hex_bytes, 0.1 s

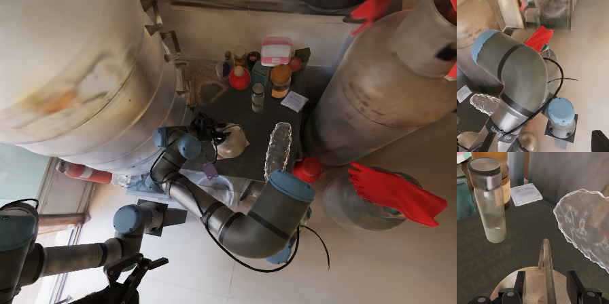R -120 980 348, 71 64 30, 46 -10 -88, 43. L -162 470 -135, 67 71 21, 16 15 -98, 88. Camera 1715, -11 96 24, 99 11 0

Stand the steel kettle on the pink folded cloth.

8057FA7EB800800800803800800800800800800000
